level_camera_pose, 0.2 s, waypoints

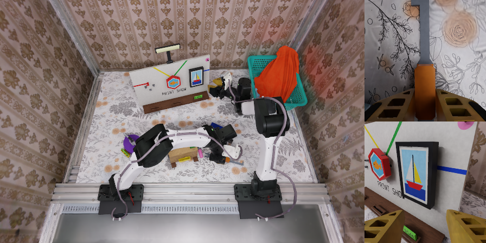R 136 817 685, -77 13 62, 64 8 77, 44. L 172 932 324, 37 92 -12, -27 -1 -96, 18. Camera 949, -2 87 49, 100 3 0
R534704421423513562564508577044 L543733331537592488473499404018

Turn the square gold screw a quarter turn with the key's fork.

R534705418423513562563507577044 L543732331538592490474500404038
